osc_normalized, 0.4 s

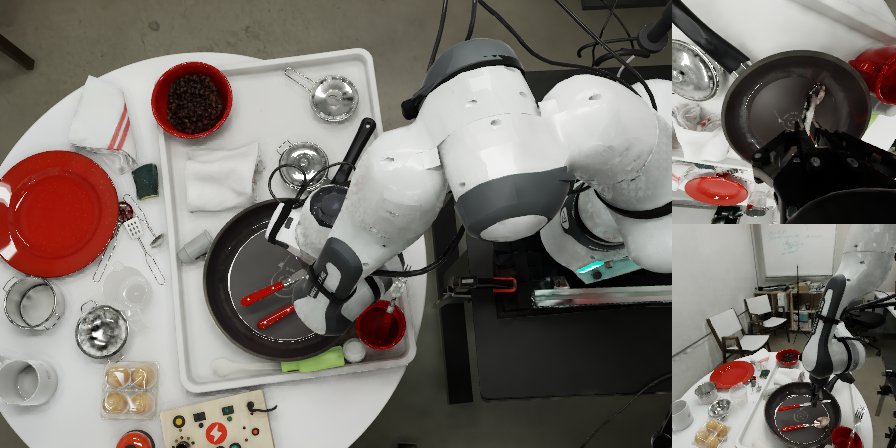R 474 16 95, 14 10 -99, -34 94 4, 16. Camera 444 244 1497, -2 -22 -98, -100 8 0

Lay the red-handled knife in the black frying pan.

[0.038, -0.033, -0.130, -0.014, -0.076, 0.094, 1.00]
